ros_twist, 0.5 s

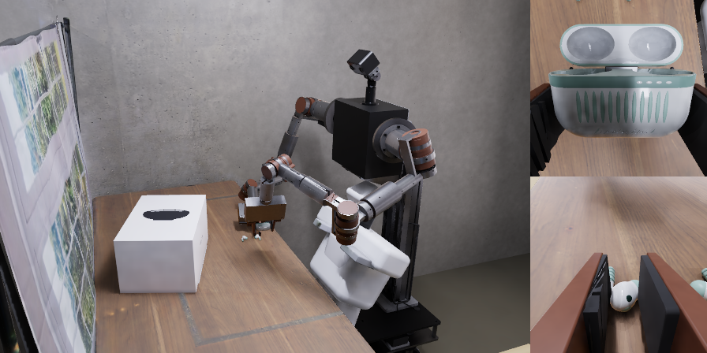R 456 7 25, 22 89 -41, 98 -21 6, 15. L 491 171 127, -7 -38 -92, -99 17 0, 61. Camera 1037 1672 915, -33 -88 -34, -94 35 0

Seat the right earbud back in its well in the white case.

right_twist: {linear: {x: 0.001, y: 0.026, z: 0.082}, angular: {x: -0.01, y: 0.13, z: 0.00}}
right_gripper: {position: 0.011}
left_twist: {linear: {x: 0.000, y: 0.000, z: 0.000}, angular: {x: 0.00, y: 0.00, z: 0.00}}
left_gripper: {position: 0.050}
